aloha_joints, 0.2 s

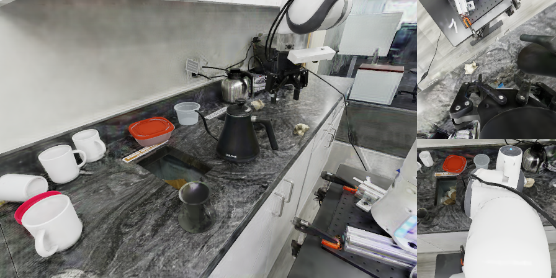R joints -4 -19 -12 -148 -5 128 19, 392 -112 150, -3 0 -100, 52 85 -2, 87. Camera 143 576 401, 58 -65 -50, -76 -65 -4
[-0.064, -0.335, -0.209, -2.578, -0.094, 2.225, 0.333, 1.00]

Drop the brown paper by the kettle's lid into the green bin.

[-0.139, -0.333, -0.241, -2.652, -0.101, 2.322, 0.479, 1.00]
